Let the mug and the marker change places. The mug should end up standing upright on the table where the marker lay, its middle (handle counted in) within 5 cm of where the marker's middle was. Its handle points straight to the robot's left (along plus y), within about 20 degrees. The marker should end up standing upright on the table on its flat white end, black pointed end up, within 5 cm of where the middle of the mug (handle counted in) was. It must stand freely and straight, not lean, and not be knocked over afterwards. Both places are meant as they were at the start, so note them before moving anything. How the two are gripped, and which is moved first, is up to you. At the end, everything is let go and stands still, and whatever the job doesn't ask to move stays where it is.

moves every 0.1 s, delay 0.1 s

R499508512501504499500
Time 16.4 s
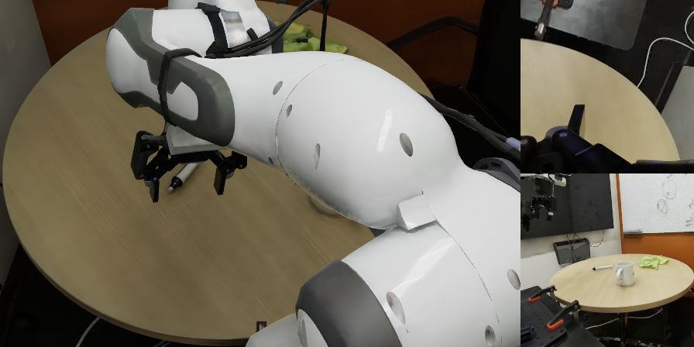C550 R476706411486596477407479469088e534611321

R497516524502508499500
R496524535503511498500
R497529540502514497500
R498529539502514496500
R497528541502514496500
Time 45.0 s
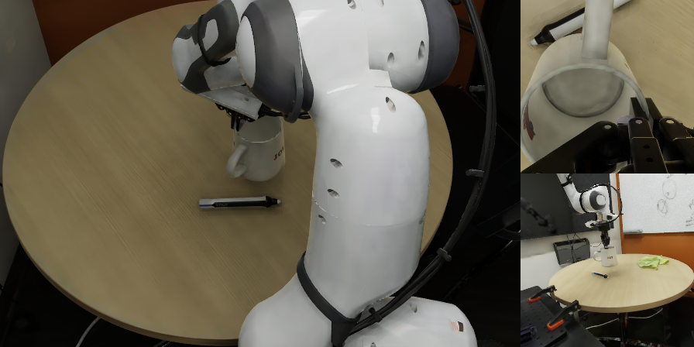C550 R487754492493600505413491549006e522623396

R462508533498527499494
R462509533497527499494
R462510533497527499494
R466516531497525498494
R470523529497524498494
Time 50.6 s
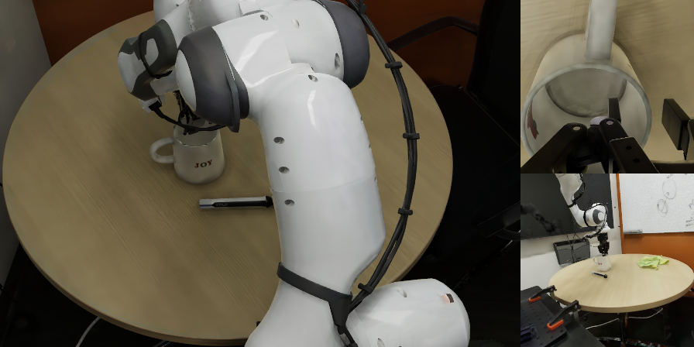C550 R466770507497600506460493591039e506640410

R505460495498503504500
R511449487494505508500
R523456475492507512500
R532467467491507514500
R536480462491507514500
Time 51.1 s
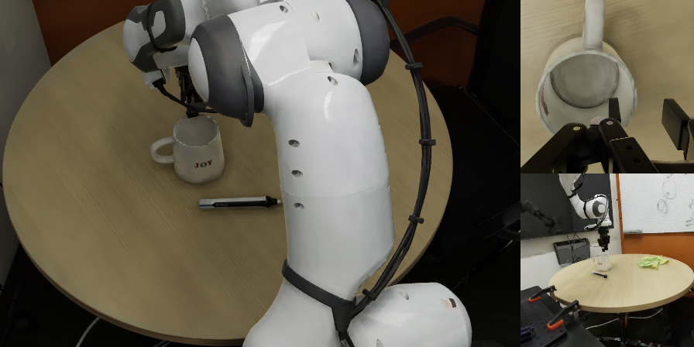C550 R469756505485599503467492594039e512633406

R537491458491507514511
R535497457491507514511
R532499459492506514509
R532500460493506514507
R531500461494507515507
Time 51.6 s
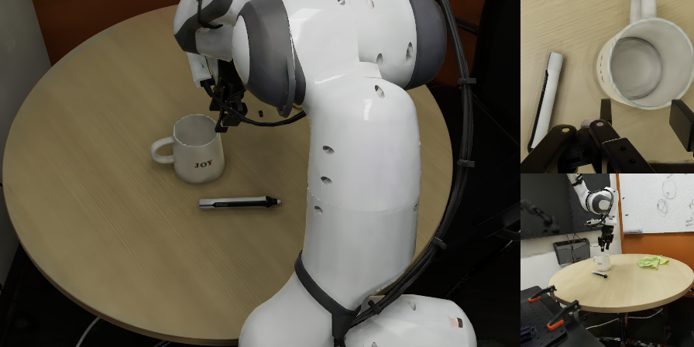C550 R483756492465594496478496597052e524626400

R527499466495506513505
R527503467495506514500
R526507467495506515500
R518506474495504512500
R517511477496504512500
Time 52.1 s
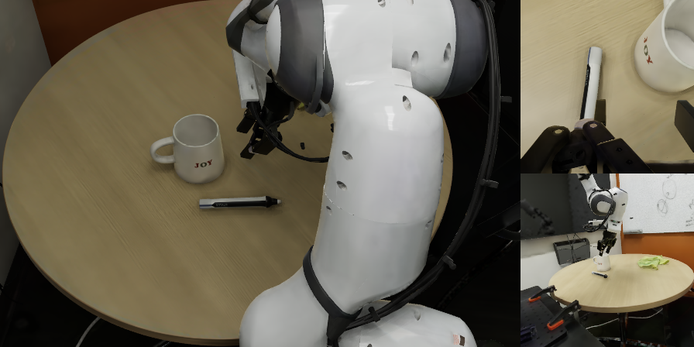C550 R495759480449586496487497599058e532623397

R514514481496505513500
R508511487497504511500
R508514489497503511500
R506516492497503511500
R504515495497503510500
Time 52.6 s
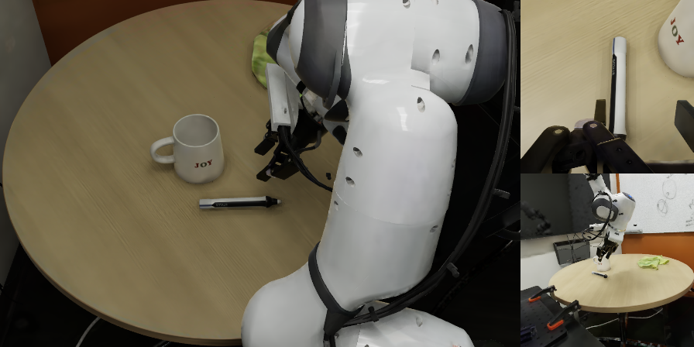C550 R500765473439579497493498600058e537624397

R504515497497503509500
R502513498498502509500
R501510500498502508500
R501509500498502507500
R499505502498501506500
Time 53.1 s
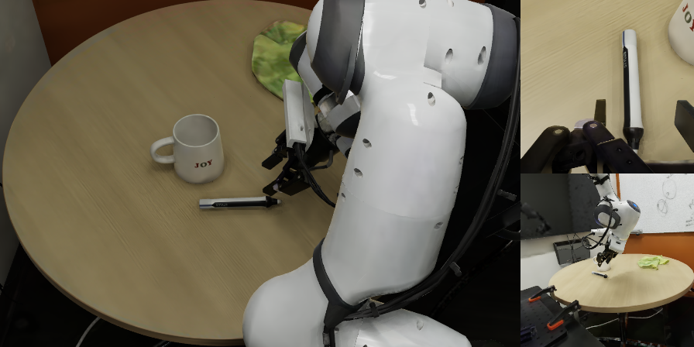C550 R503770471433574498496499600058e541627400

R499504503499501505500
R499504503499500505500
R500506502499501505500
R501506502499501505500
R500505503498501504500
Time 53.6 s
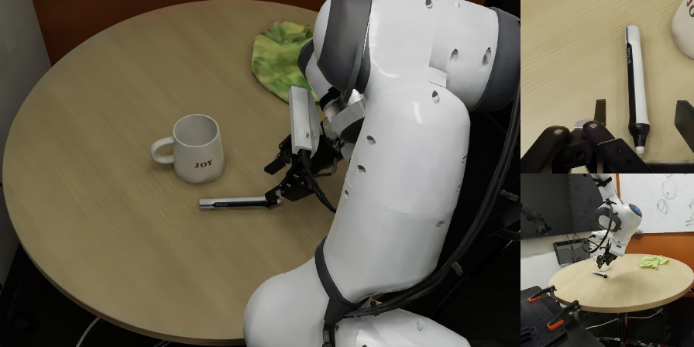C550 R504772470431573499497499600058e543628401

R499503503498500504500
R497500505499500503500
R497499505499500503500
R497499506499500503500
R498499506499500503500
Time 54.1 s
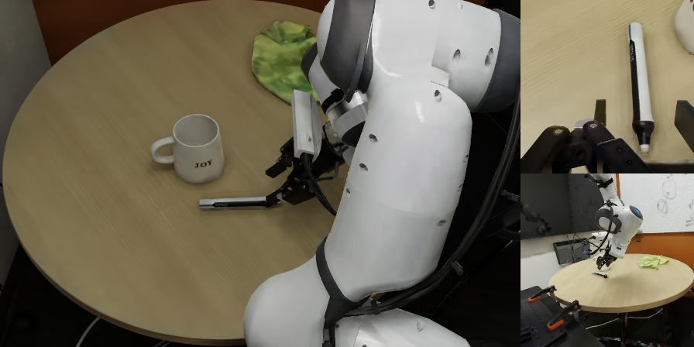C550 R504773469431572498497499600058e544629402

R499500506
R500500506
R500501505
R501502503
hold
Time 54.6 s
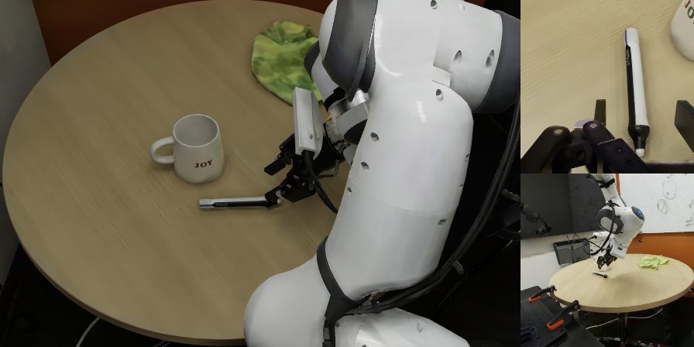C550 R503772470429570498497500600058e544630402

hold
hold
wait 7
R491507501500500499495
R482514503500500499495
R475521504500500499489
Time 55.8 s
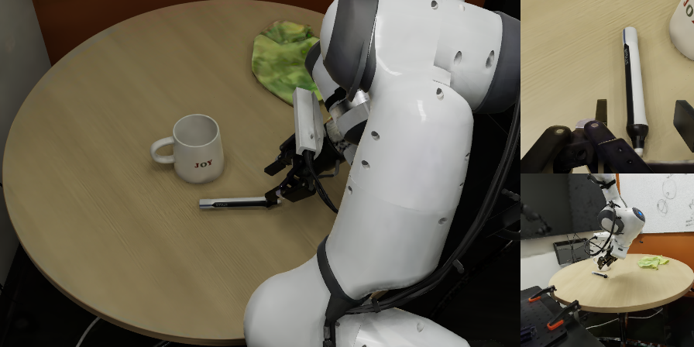C550 R502773470429570497497500600052e544631404

R473527507500501499493
R480524508500501499495
R483524509
R486522509
R489518509
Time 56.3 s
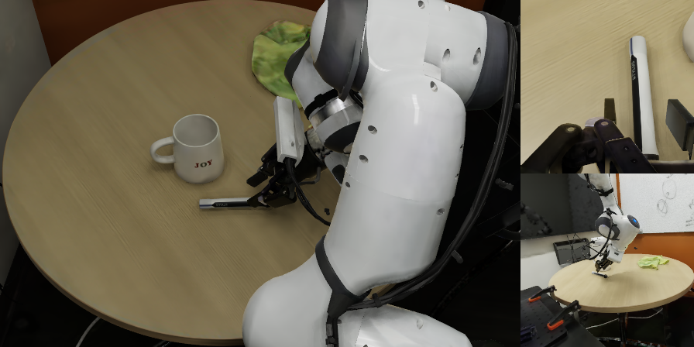C550 R495779470429570495495502600045e542635408

R489518508
R490516507
R490515506502502499500
R492513506503501499500
R493513506503501499500
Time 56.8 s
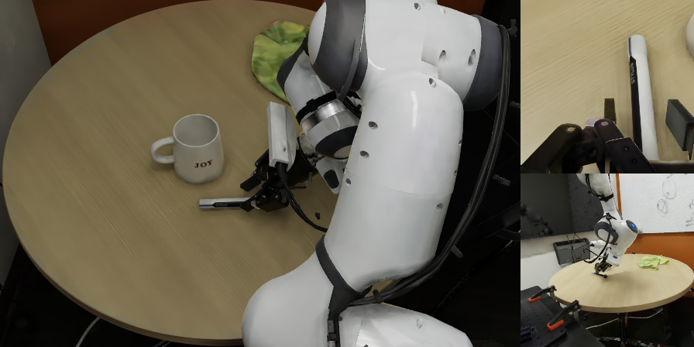C550 R492783471428570495496503600045e542638410

R493513505503501499500
R493513505503501499500
R494512505503501499500
R494511505503501499500
R495510505503501499500
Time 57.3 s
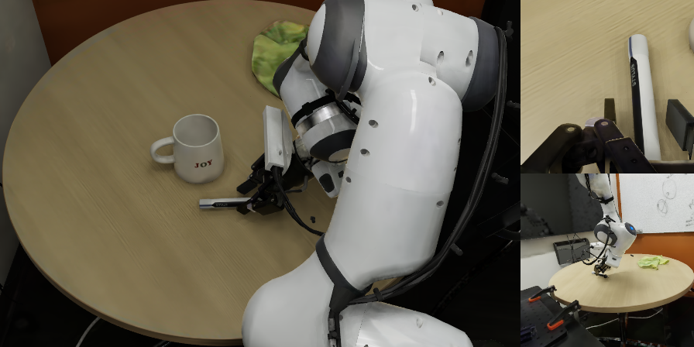C550 R490785471428570496497503600045e542640412

R496508505
R497507505
R498506505
R498506504
R498506504
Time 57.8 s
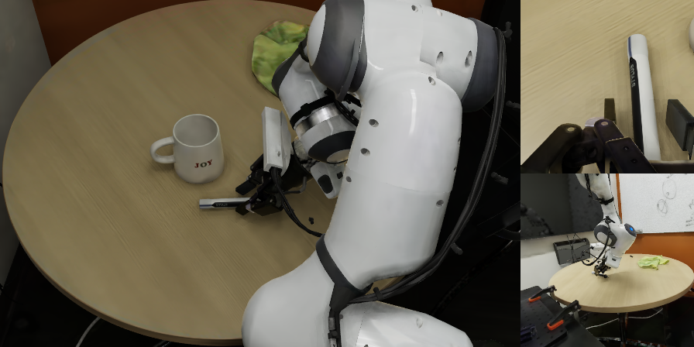C550 R490786472428570497497502600045e542640412

R497506503
R498504502
R499502501
hold
hold
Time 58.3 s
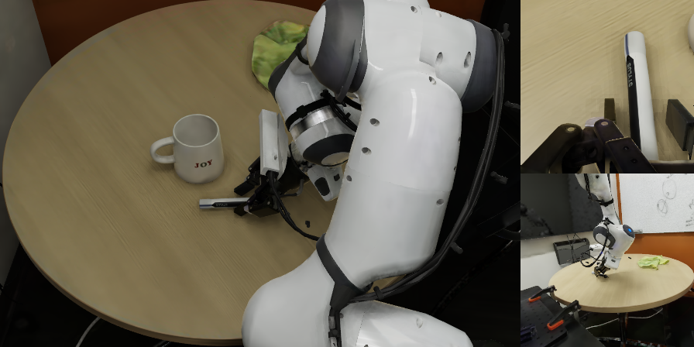C550 R489788472429570498497500600045e542641413

hold
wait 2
R501499500500500500460
R501499500500500500460
R501499500500500500460
R501499499500500500468
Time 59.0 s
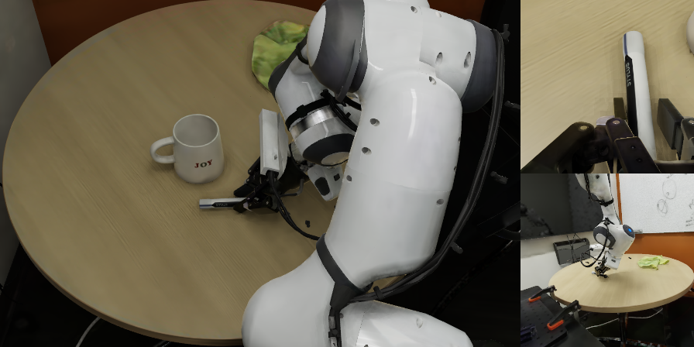C550 R489788472429570498497500600021e542641413

R501499499500500500478
R501499499500500500481
R501499499500500500481
R501499499500500500481
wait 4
R501490499500499498490
R500481499500499497490
R501471499500498489490
R502465496499497482490
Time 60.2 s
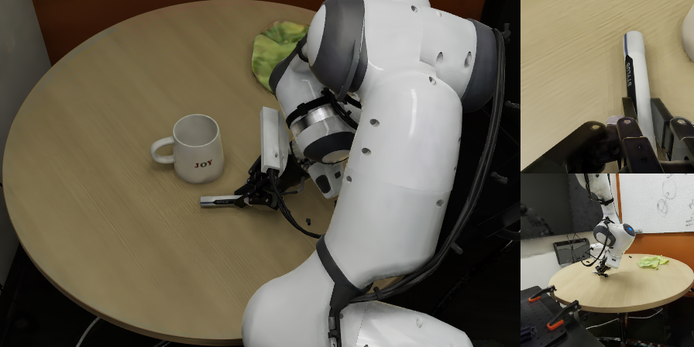C550 R490785474430571499497498600019e539638411

R504461493499496475490
R506460491499496472490
R513462491500496471490
R519465490500497471490
R527471491501498471490
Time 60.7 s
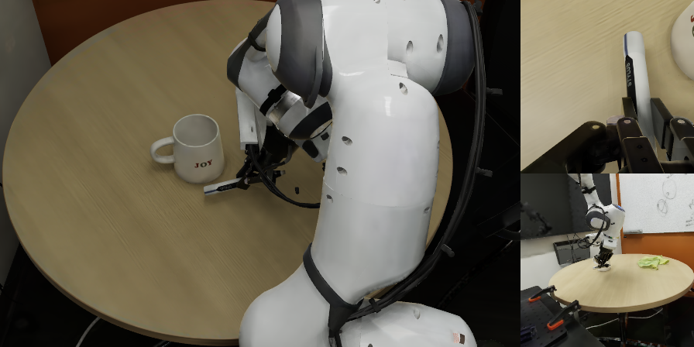C550 R493773475455589496490499599019e529627401

R531475492502498472490
R534481493502498473490
R534485494503498473490
R535489496504499473490
R534491497504498473490
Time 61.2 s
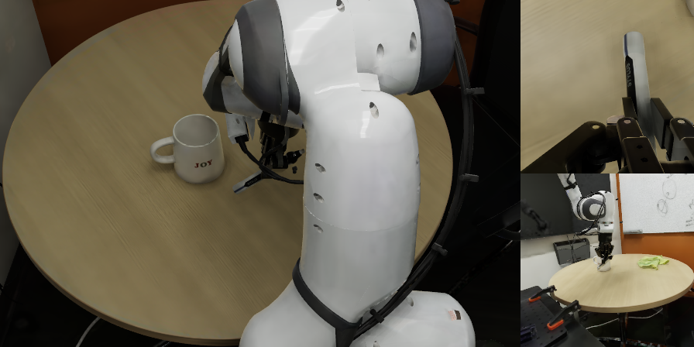C550 R506767474489599498485501599019e520620393

R533492498505498474490
R532493499505498474490
R532493500506498474490
R532493500506497475490
R532494500506497475490
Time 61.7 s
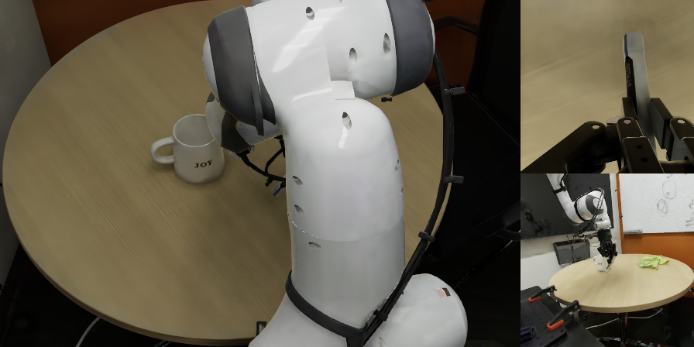C550 R520765474523597504481501598019e514619390

R534495501506497474490
R535497502506498473490
R533499503506498474490
R524500504505498480490
R520501506505498482490
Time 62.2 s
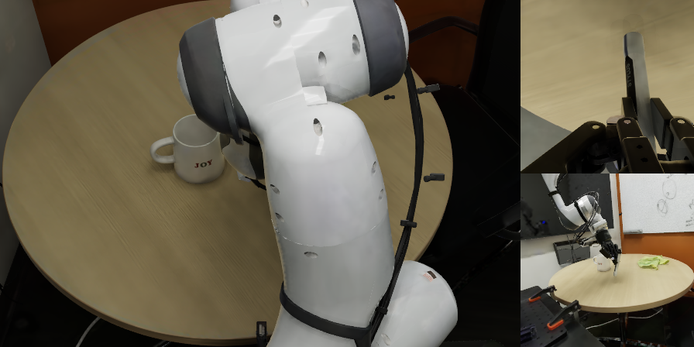C550 R531764473549587511477501597019e508620389

R519501507505498483490
R518500508505498484490
R514502510505498486490
R510502511505499487490
R508503512505499488490
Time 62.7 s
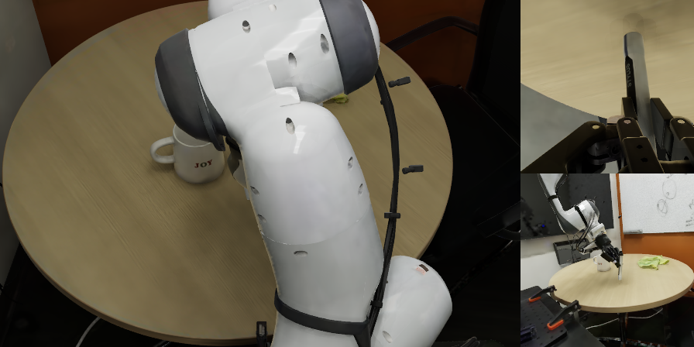C550 R537767472560579514475502597019e502624391

R506501513504498489490
R504502513504498492490
R504502513503499493490
R503499512503499495490
R502497512503499495490
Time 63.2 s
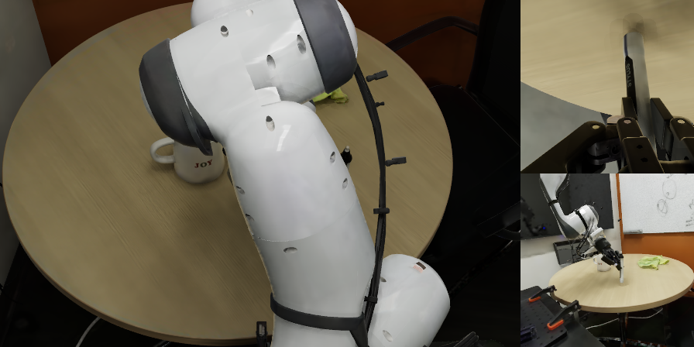C550 R538770472564575515475502597019e499627393

R501496512503499496490
R501495511503499496490
R500495511503499496490
R500495511503499496490
R501495509503499496490
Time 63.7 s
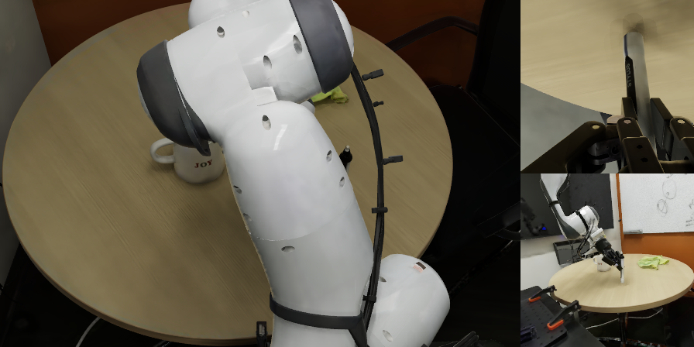C550 R538770474565574516475501597019e498627393

R501497506502499497490
R501498503
hold
hold
hold
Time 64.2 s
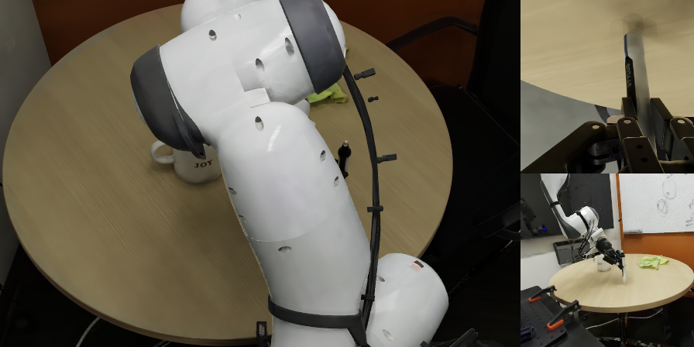C550 R538769475567572518474500597019e496628394

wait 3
R499504499
R499507499
R499507499
R499509499
R498511500
R497511501
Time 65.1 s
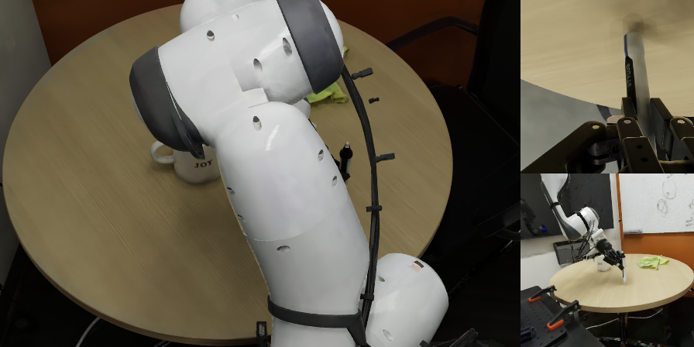C550 R539770475568571517475501597019e496629394

R496511502
R495511502
R495511502
R495509502
R495508502
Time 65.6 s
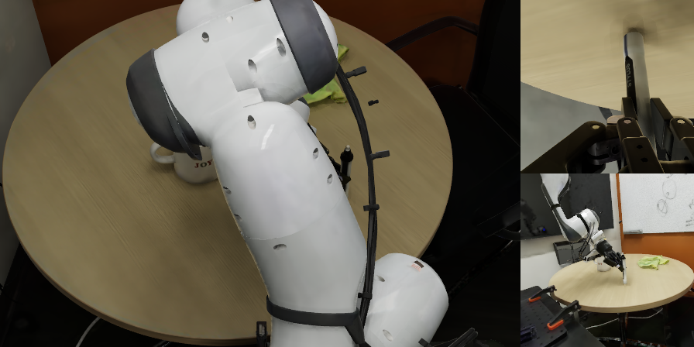C550 R540772475568571517475501597019e495630395

R495507502
R495506502
R495506502
R496505501
R498504501
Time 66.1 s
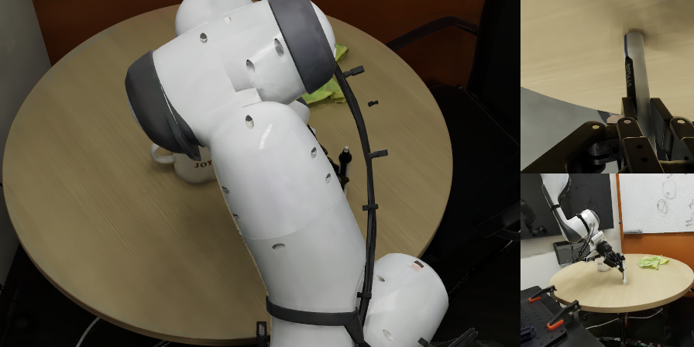C550 R539773475567572518474500597019e494631395

R499503501
R500502500
R500502500
R500502500
R500502500
R500502499
R500502499
R500502498
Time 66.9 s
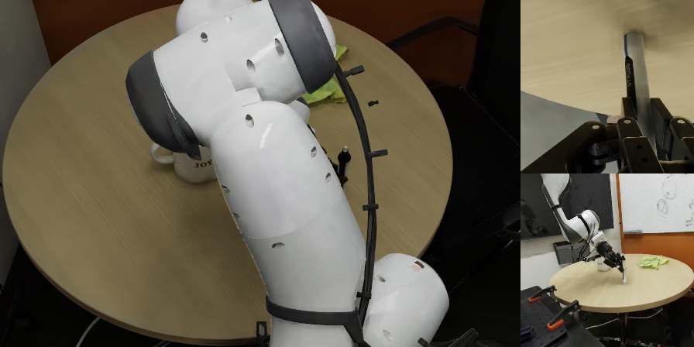C550 R538773476567572518474500597019e494631396

R500502498
R500502498
R500502498499500500540
R500502498499500500540
R500502498499500500540
R501499499500500500533
R501497501500500500523
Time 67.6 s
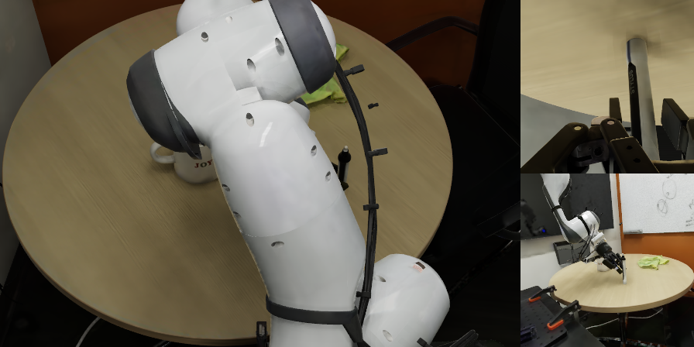C550 R538774475567572517474501597048e494632396

R500496501500500500514
R500496501
R501496501
R501496500
R501496500
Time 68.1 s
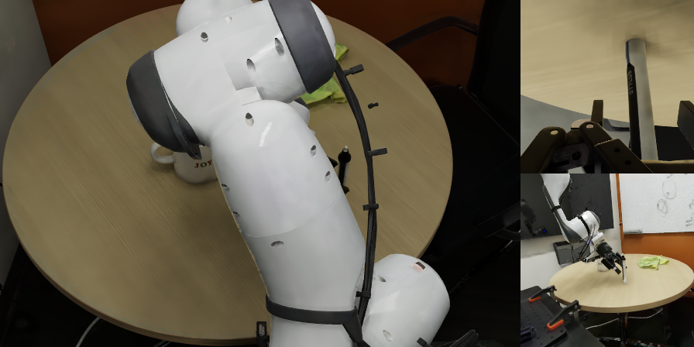C550 R538774475567572518474500597062e494632396

R501497499
R500497499
R499498499
R499498498
R494493497500500500506
R489488495500500500506
R482478492499500500516
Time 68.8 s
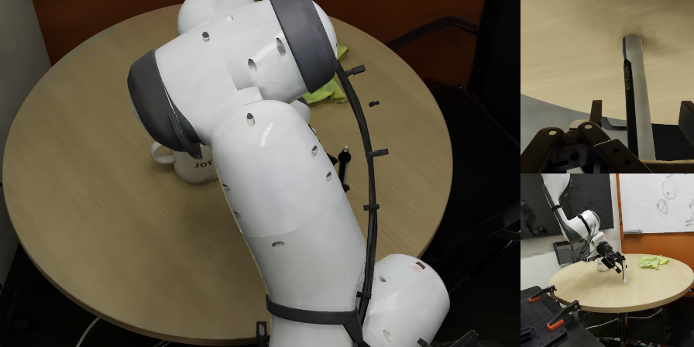C550 R537773476566573518474499597068e495630395

R477471488499500499511
R474463485499500499517
R473458482498501500508
R476456482498501500508
R479456482
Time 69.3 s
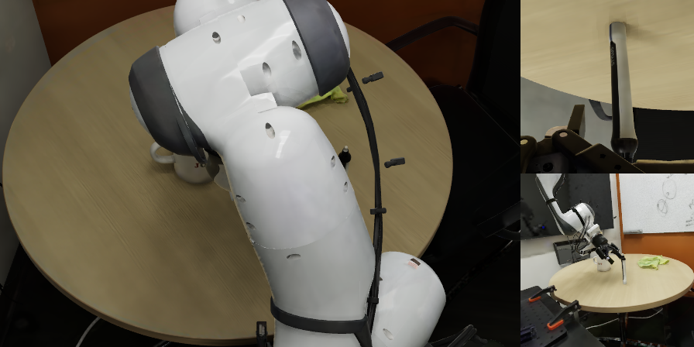C550 R529760476567572519473499596087e498623388

R484458483
R487461484
R491474486
R494486487
R497496489
